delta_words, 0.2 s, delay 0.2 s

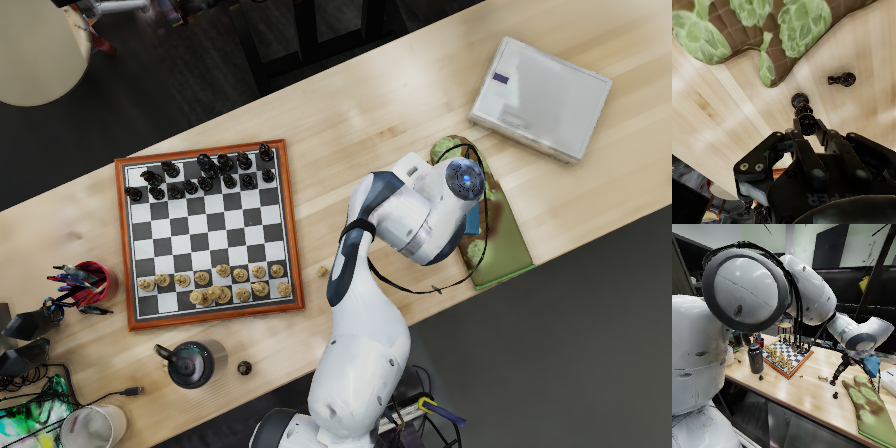R 137 1319 210, -19 98 0, -5 -1 -100, 28. Camera 1413, 0 99 14, 100 0 0

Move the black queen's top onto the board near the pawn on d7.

R left 5 up 8 tipright 1 close 28
